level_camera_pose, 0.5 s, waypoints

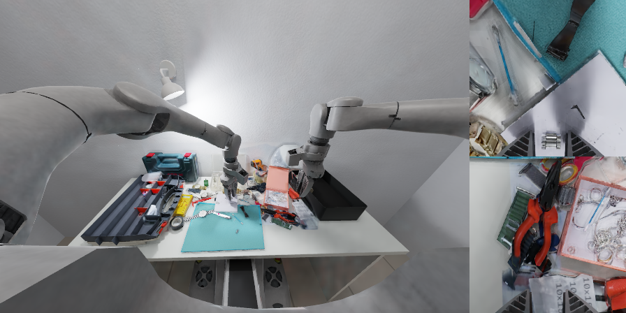R 294 430 426, 0 100 0, 4 0 100, 26. L -19 560 519, 0 100 0, -65 0 -76, 26. Base. Camera 585, 0 50 86, 100 0 0
R573608357500600500504500600026 L495640380500600500435500424026 B500500500

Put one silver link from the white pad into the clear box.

R573608357499600500505500600026 L495640380500600500435500424027
